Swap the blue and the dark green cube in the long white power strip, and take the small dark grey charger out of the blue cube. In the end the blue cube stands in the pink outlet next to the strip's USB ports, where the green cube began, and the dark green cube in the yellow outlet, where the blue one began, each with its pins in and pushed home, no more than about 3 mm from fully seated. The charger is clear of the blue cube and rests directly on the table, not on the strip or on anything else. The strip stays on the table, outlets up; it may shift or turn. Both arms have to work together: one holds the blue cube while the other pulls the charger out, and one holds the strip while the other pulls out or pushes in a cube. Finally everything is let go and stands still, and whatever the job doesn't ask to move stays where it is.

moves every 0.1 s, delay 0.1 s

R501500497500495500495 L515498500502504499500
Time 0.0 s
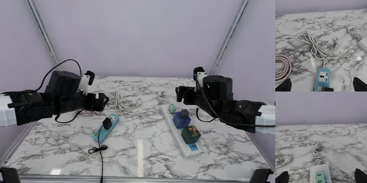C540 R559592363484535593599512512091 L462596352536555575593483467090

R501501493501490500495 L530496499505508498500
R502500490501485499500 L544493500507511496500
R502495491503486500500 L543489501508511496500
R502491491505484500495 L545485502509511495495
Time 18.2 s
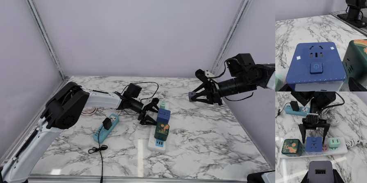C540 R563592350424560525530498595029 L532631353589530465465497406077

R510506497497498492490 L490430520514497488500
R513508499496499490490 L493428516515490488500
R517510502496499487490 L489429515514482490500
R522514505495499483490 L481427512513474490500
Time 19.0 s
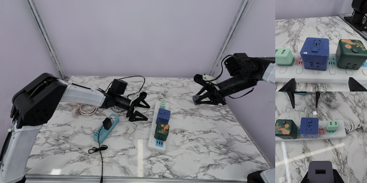C540 R570598352436574520528497596029 L519621354593531481481498402077

R515511503496499487490 L486441512512474491505
R520517506495499483490 L477437504511468491505
R517514504495499486490 L488427511515473489505
R512509500496499490490 L501424521517480486500
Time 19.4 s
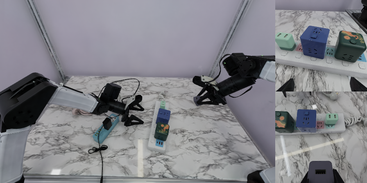C540 R573602354444581518527497596029 L510622350593537497499494400082

R508502497497499494490 L510431525517486486500
R510506500497499491490 L501444513513481488500
R514512503496499487490 L492446500512474490500
R517520505495499483490 L488445487511468490500
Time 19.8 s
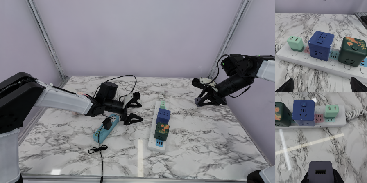C540 R575603354448583518527496596029 L509620350592538506508497400083

R518524505494499481490 L491436485513464488500
R518525505493498480490 L496433489515461485500
R517524505494498480490 L497440490514459484500
R512517503495497484490 L498443504512465483500
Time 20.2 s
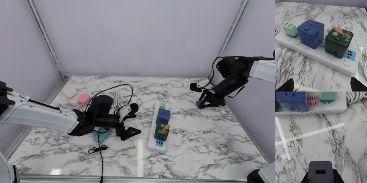C540 R580612357462592513527497596029 L505622334585545528531501405083

R511516501495497485490 L500446504511465483506
R510516502496497485490 L503445502511464481506
R509514503496497486490 L503444501511466481500
R508517503496497485490 L508448491509468480500
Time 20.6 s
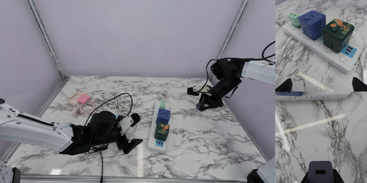C540 R583617358472595510526497597029 L505625327576548544546507412088

R508517504496498485490 L508450494508465479500
R508516505497498485490 L507454496507465479500
R508516505497498485490 L512463492506465481500
R508517506497499485490 L516469493505464482500
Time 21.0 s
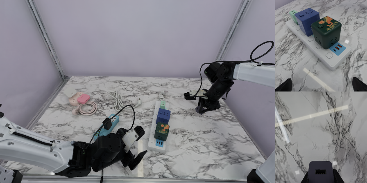C540 R584623358482598506523498597029 L507626316567546558560512421088

R508516506497499485490 L519468496505464481500
R507519506496500484490 L521472495505463480500
R507520506496500483490 L520476496505462481500
R507515505497500485490 L515473501505467481500
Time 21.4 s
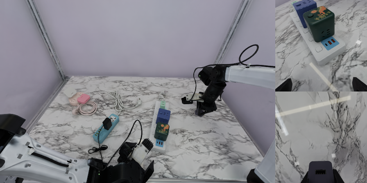C540 R586629359493600502521499598029 L513632309552547571575516435088

R507516504497500485490 L513475503506468481500
R507514504497501485490 L510475507506469481500
R506514503497501485490 L514474507507471481500
R504512502497500487490 L516472507507475481500
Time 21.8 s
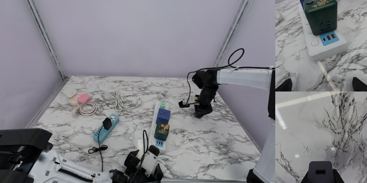C540 R586635361504600500521499598029 L517638307535547581587517453088

R504509501498500489490 L514468508508480481500
R504506501498500490490 L515465509508483480500
R503505501498500491490 L515466509508486481500
R502505500497500492490 L516467509508487481500
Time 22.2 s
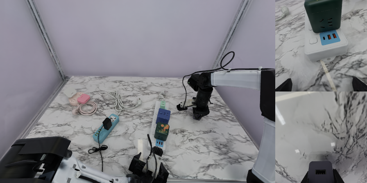C540 R587639361510599498520500598029 L519640307524546586592516465088

R502504499497499492490 L517468508508489482500
R502503500498499493490 L517469508508489483500
R502502499498499493490 L517470507508490483500
R502501499498500493490 L515470507508491484500
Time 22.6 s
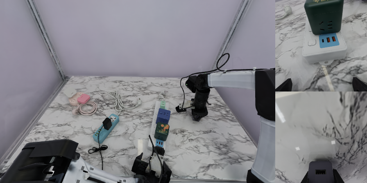C540 R586641361513599497519500598029 L522640308520544588595513472088

R502500499498500494490 L512470506507493485500
R503499499498500494490 L510470506507494486500
R503499498498500495490 L510470505507495486500
R503499498498500495490 L510469505507495486500
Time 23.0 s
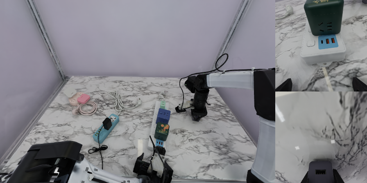C540 R586641361514599497519500598029 L522640308519543588596512474088

R503499498498500495490 L511469505507495486500
R502499498498500495490 L510470505507496487500
R502499497498500496490 L509472505507496488500
R503499496498500498490 L506477504506497490500
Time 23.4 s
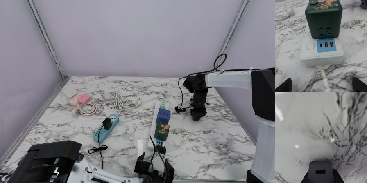C540 R586641362517598497519499598029 L524638308519541589596509475088

R503499496 L504480503505497492500
R502499497 L504484502503498494500
R501499498 L503488501502499496500
L501492501
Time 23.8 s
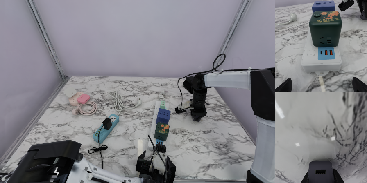C540 R587641361519598496519501598029 L525634309519535592598503478088

L500495500
L500496499
L499497499
L499498499
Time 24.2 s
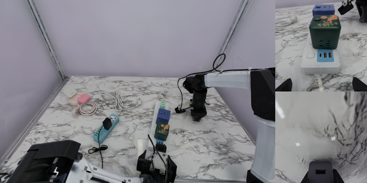C540 R587641361519598495519501598029 L525634309519535592598502479088

hold
L498502500
L498504500
L498504500
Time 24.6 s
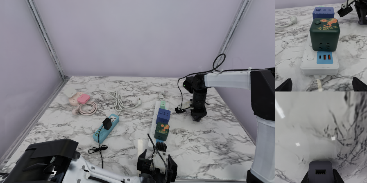C540 R587641361519598495519501598029 L525632309520534592598501479088

L498504499
L498504500
L498504500
L498504500
R500500500500500500528 L498509504
R500499500500500500528 L499513509
R500484500500500500527 L499516513500501500500
R500469500 L502517515
R499465501 L504515514
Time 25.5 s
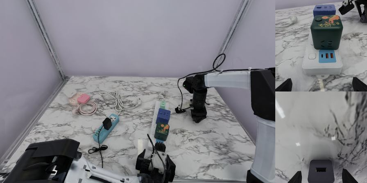C540 R587640360519598494519502598056 L524635311519534592597504478088

R494460501503500509500 L506510509
R490462496503499517500 L507508504
R485463493503499524507 L505510501
R483463493504500528507 L503511501
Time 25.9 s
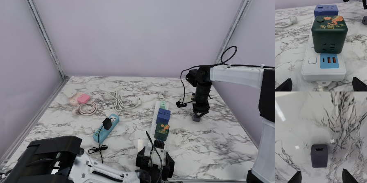C540 R585628361509600499520499598058 L525635313520533592598502478088

R478467492505500529508 L502511501
R473472490505499530500 L502511501
R468478488506498531506 L503511505
R464482491507498531500 L505511509499501501500
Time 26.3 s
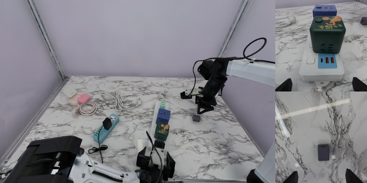C540 R581619358487599504522499598066 L525635313521534592597500477088

R461485495509499532506 L505511514
R459486499510499532500 L506512517
R458489501511500532506 L506512521
R457490503511501532500 L507512523
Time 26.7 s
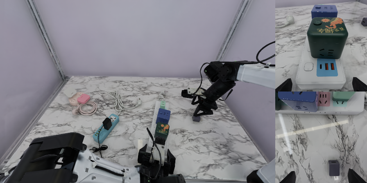C540 R572616353462592509521499598072 L527636317521534592597500477088

R456492505511501533500 L508512526
R454492507512501533500 L508511527
R453493510513500534500 L508510524
R453493511513499533500 L508509520
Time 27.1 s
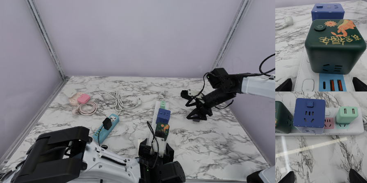C540 R562618351438577517524498597075 L527638327520535592598502478088

R462489513512499527500 L508506512
R471490511509499521500 L507505506
R478492508507499516500 L506505502
R482497503504498513500 L505505501
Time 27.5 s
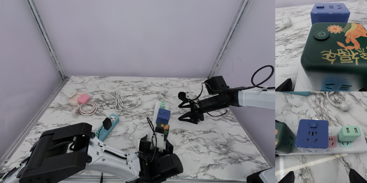C540 R554620352426563522526497597075 L528639330521535591597502477088

R484501500502498511500 L504505501
R486501500502498509500 L504504501
R487503499501498508500 L503501501
R488504498500497508500 L503497501
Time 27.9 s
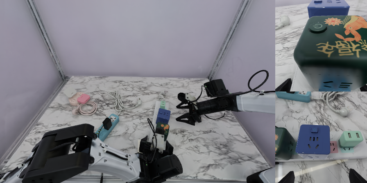C540 R552621351422559523526497596075 L528641330521535591597503476088

R489505498500497508500 L503496501
R489506498499497507500 L503496501
R490505499499498506500 L502497501500499499460
R491502500500498505500 L500499500500499500460
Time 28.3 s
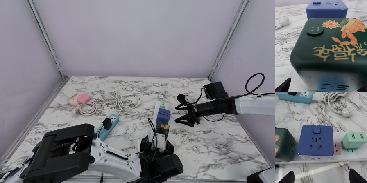C540 R551623350421557522526499597075 L529640330522535591597501477079

R492500500500498505500 L499501500500499500460
R493501499500498504500 L499501500500499500460
R493501499500498504500 L499501500500499500460
R493502499499498504500
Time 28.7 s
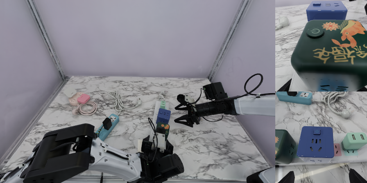C540 R551623351420556522526498597075 L529640330522535591597501477079

R494501499500498504500
R496500500500498503500 L498501500
R498499500 L498501499
L498501499
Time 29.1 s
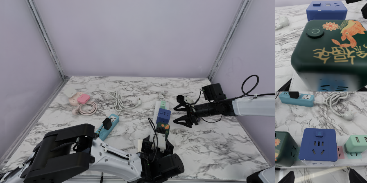C540 R549623350418553521524500597075 L529640330521535591597501477079

L498500500
L498501499
hold
L498501500
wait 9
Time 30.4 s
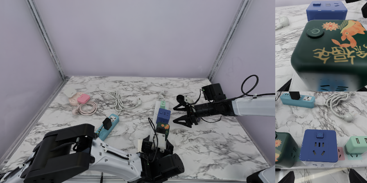C540 R549623350417553520524500597075 L529640330521535591597501477079

hold
R492502505501502500500
R483505510502504501500
R476510511502504501500
R474513511502504501500
R478515510501504501500 L497509498499501504490
R481515508501504500500 L495517496497503506490
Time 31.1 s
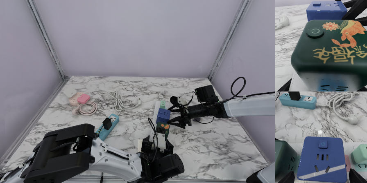C540 R541627351417552519523501597075 L529640330521535591597501477079

R488510507501504500500 L492529494494504510490
R494504506502504500500 L489540492492506514490
R499499506502504500500 L485552489489507518490
R501499506502503500500 L481563486487509521490
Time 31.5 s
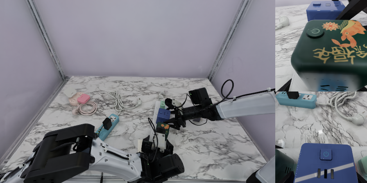C540 R538630351417553519523502597075 L529640330521535591597501477079

R501500504502503500500 L478570485485509523490
R501500504502502500500 L474576483484510526490
R501500503502502500460 L474576483484510526490
R501501501501501500460 L474576483484510526490
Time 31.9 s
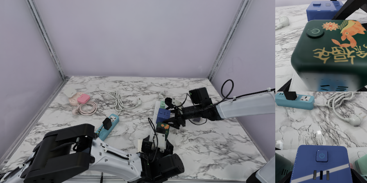C540 R538629353417552521525500597062 L529640330521535591597501477079

R501502500500501500460 L474576483484510526490
R501502500500501500460 L474576483484509525490
R501502500500501499460 L474576483484509525490
R501502500500501499460 L474575484484509525490
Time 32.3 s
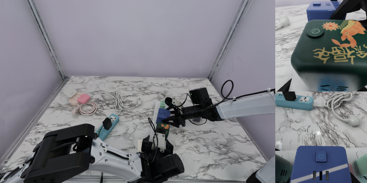C540 R538629353417552522525500597060 L529640330521535591597501477079

R501494500501500500490 L474576484484509525490
R500486501 L474575484484509525490
R498479503504499502490 L475576483484510525490
R496472505507498504490 L474576483484509525490
R494465506509497506490 L475576483484509525490
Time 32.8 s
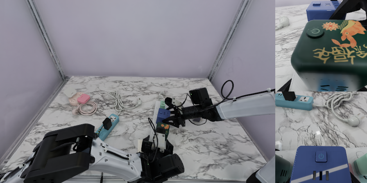C540 R537629353417552522526500597060 L529640330521535591597501477079

R492458508512496508490 L474575484484509525490
R492459508512496508490 L474575484484509525490
R492459508512496508490 L474576484484509525490
R492459508512496508490 L475576483484510525490
R492459508511496508490 L474575484484509525490
R492459508512496508490 L474576484484509525490
R492460508511496508490 L474576484484509525490
R491462507511495508490 L474576483484509525490
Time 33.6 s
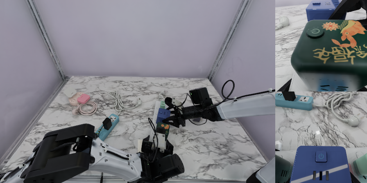C540 R538628352418552522526500597060 L529640330521535591597501477079

R491464508511495508490 L474576484484510525490
R495487507506498503490 L476576483483510525490
R502523498495500497490 L475576484483510525490
R507543493488502492490 L476576483483510525490
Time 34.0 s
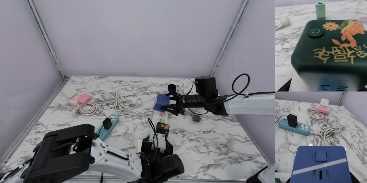C540 R533608357410535526521483596060 L529640330521534592597501478079

R507542492488502492490 L476576483483510525490
R507532493490503494490 L476575483484510525490
R506519495493503495490 L476576483483510525490
R504508500497503497490 L476576483483510525490
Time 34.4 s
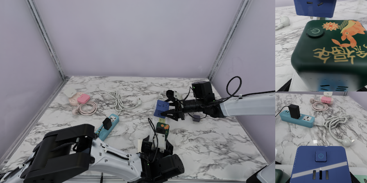C540 R534618354412542522521491597060 L529640330521534592597501478079

R502502502 L476575484483510525490
R501499502 L476575483483510525490
R500498502 L476576483483510525490
R500497501 L476575483484510525490
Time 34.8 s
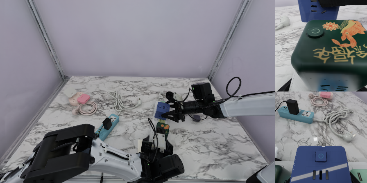C540 R535619355414544524522492597060 L529640330521534592597501478079

R499497501 L476575483483510525490
R499497500 L476575483483510525490
R499497500 L476576484483510525490
R499497500 L476575483484510525490
R499497500 L476575483483510525490
R499497500 L476575483483510525490
R510499494497499493490 L481553488488508519490
R521501488493499486490 L487531491492505513490
R532495485491500478490 L493509495496503507490
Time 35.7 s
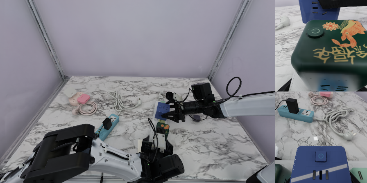C540 R537621353415549522522495597060 L529640330521534592597501478079

R540488486492500474490 L499487499500501501490
R545487485493500471490 L499489499499501501514
R549493480491499468490 L500490499499501501511
R551501476489500467490 L500491499499502502510
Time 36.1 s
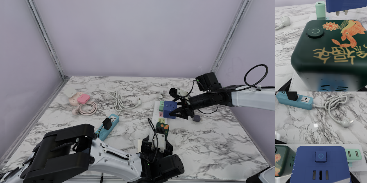C540 R547614352429567522523493597060 L528641330519536591598502479088

R552503474488500466490 L503488499
R552505474488500467490 L504487493
R551504476489500467490 L503487488
R549506477490500468490 L500490480
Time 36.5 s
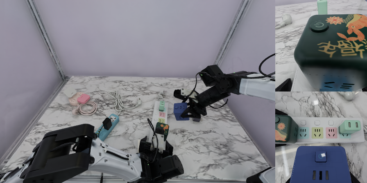C540 R559613348451586516522494597060 L527641329519536591598503479089

R547509478490500469490 L498493475
R544513479490500470490 L499493478
R541515481490500470490 L500492485
R538519483490500470490 L500492493
